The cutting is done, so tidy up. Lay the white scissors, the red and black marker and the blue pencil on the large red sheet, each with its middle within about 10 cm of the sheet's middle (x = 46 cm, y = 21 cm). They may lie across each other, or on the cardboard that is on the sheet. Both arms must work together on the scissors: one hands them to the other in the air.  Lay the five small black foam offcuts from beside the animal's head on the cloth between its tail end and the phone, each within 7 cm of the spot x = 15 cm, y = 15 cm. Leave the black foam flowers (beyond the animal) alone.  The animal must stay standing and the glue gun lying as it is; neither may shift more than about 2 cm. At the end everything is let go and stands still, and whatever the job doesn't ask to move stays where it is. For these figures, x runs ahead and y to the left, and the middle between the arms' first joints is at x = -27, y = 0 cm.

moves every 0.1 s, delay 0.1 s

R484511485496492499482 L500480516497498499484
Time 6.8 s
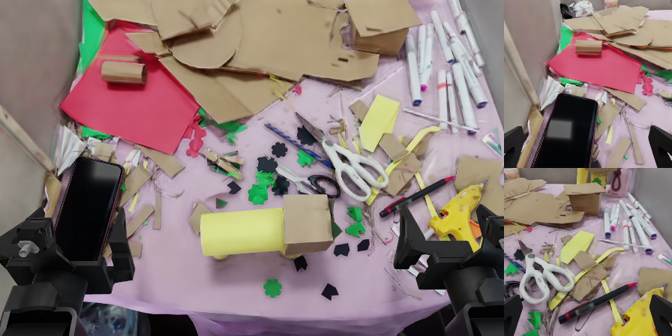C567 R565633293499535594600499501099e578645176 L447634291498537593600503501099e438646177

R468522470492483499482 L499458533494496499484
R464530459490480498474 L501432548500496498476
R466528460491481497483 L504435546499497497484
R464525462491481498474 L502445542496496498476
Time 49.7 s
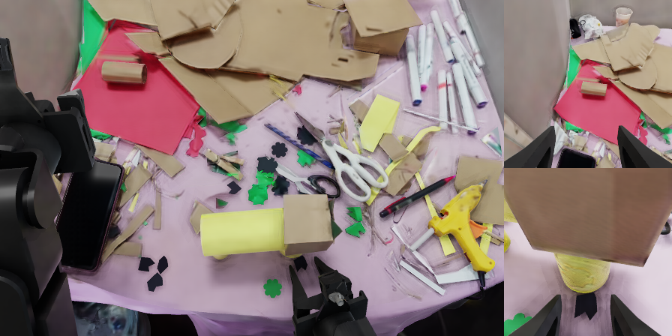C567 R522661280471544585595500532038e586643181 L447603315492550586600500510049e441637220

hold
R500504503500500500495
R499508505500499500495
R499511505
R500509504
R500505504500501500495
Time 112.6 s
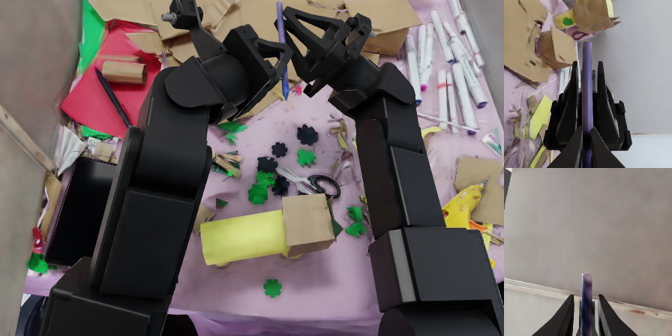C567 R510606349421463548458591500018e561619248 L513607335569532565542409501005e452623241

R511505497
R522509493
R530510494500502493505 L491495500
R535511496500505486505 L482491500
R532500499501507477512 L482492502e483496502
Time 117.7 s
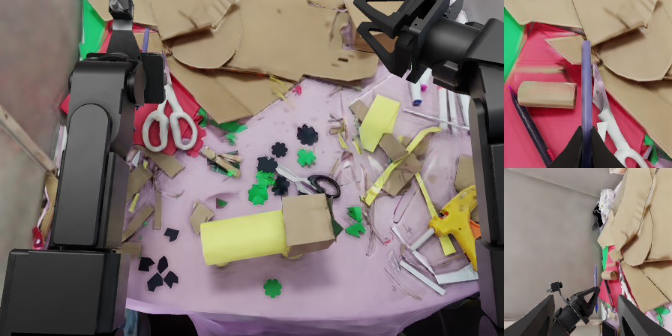C567 R535605349427525563533594501049e585614246 L459642351502575566600500497005e445620243

L498541498497500500500
L499534497
L499528496497500500500
L500521497
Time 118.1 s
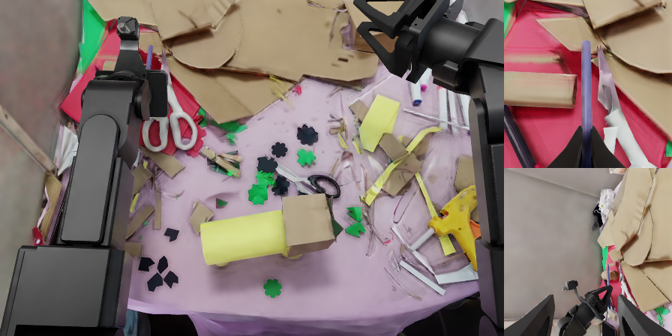C567 R535605349427525563533594501049e585614246 L459654352502576565600500498005e445620243

L501518496
L501513496
L501507497
L501505497
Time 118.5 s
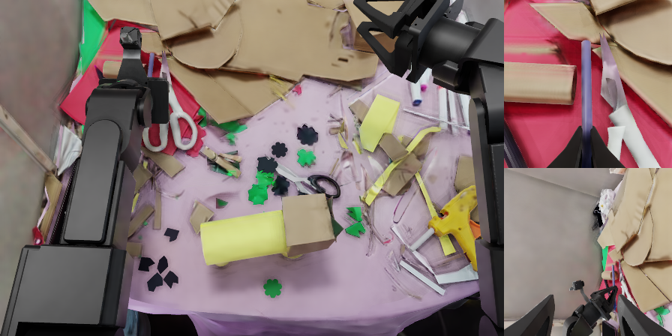C567 R535605349427525563533594501049e585614246 L458658352502576565600500498005e445620243

L502505497
L502504498
L501503498
L501503499
L501503499
L501503498
L501502498
L501502499
hold
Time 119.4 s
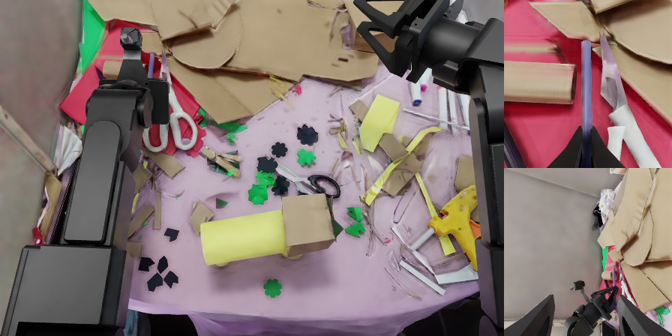C567 R535605349427525563533594501049e585614246 L459658352502576565600500498005e445621243

L501502499
L501502499
L501502499
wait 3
L501501499500500500514
L500501499500500500510
L500500500500500500505
L500496503
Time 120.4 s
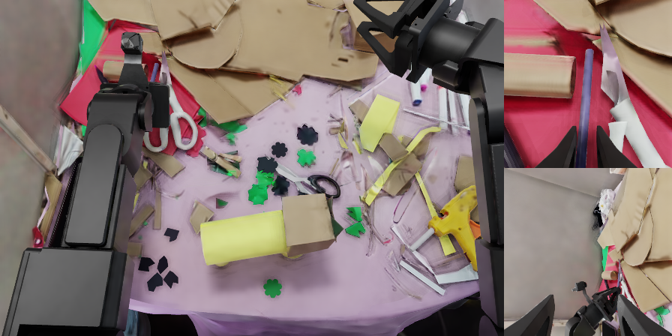C567 R535605349427525563533594501049e585614246 L459660351502577564600500498015e445621243

L500495503
L500497502
L500498501
hold
L502487501
L504477500
L509466501
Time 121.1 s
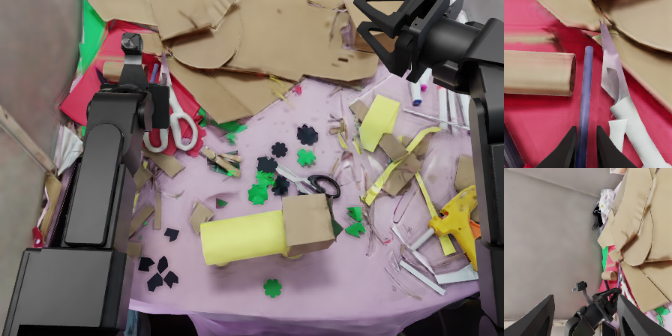C567 R535605349427525563533594501049e585614246 L459659350502578562600500498015e445621243

L514462501503500500500
L524460500503501499500
L532460498503502499500
L523472500504502500500
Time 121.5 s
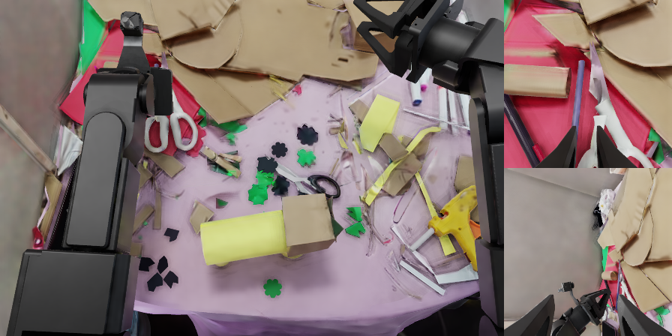C567 R535605349427525563533594501049e585614246 L464646349501579561600500499015e447621243

L511485502504501500500
L501494501
L501495501
L502495501
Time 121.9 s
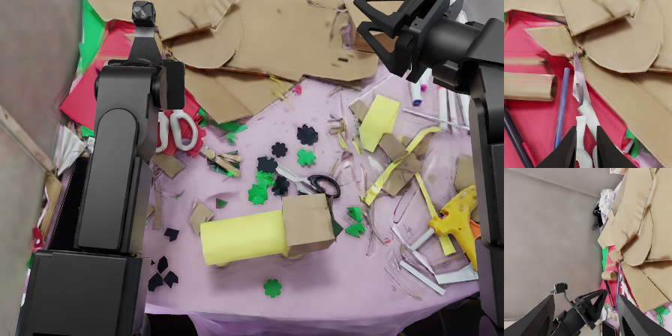C567 R535605349427525563533594501049e585614246 L466643349501578563600500498015e449621243

L502495501
L502496500
L502497500
L502498500
hold
